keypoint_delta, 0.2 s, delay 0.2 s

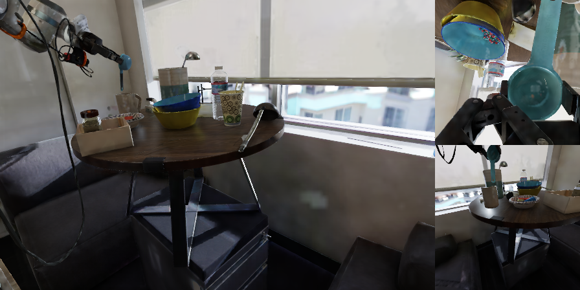R -372 1 976, 83 55 -8, -1 16 99, 60. Camera 228, -2 35 94, 100 6 0

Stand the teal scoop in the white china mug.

R475544532507489533512475455
